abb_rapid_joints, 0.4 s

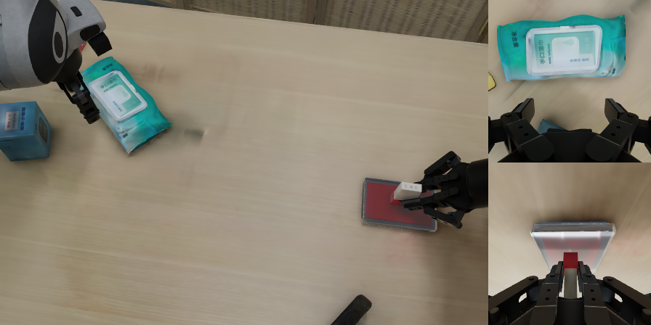R joints -19 31 2 -121 52 122 -13, 511 -263 41, -1 71 -70, -100 -1 0, 16. L joints -2 23 10 -121 -10 143 16, 576 330 95, 1 -4 -100, -71 -70 2, 80. Camera 115 -35 893, 44 7 -90, 16 -99 0
T_ROB_R: MoveAbsJ [-18.7,30.9,1.6,-121.1,51.7,121.9,-12.7], vmax, fine, tool0;
T_ROB_R: g_MoveTo 16.5;
T_ROB_L: MoveAbsJ [-1.8,22.6,10.3,-120.6,-10.2,142.6,16.5], vmax, fine, tool0;
T_ROB_L: g_MoveTo 79.8;

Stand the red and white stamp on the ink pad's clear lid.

T_ROB_R: MoveAbsJ [-18.6,30.5,1.6,-121.6,51.6,122.1,-12.6], vmax, fine, tool0;
T_ROB_R: g_MoveTo 0.0;
T_ROB_L: MoveAbsJ [-1.9,26.9,11.1,-118.7,-9.7,144.8,13.8], vmax, fine, tool0;
